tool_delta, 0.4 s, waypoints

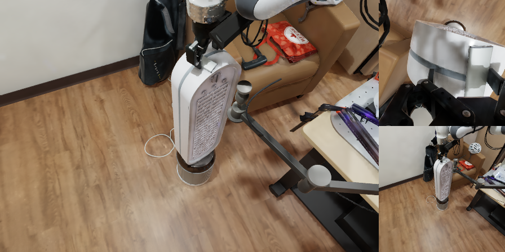R 55 592 524, 8 100 6, -62 9 -78, 78. Camera 946, 1 89 45, 100 -1 0

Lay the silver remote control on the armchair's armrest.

R499499491501501500484
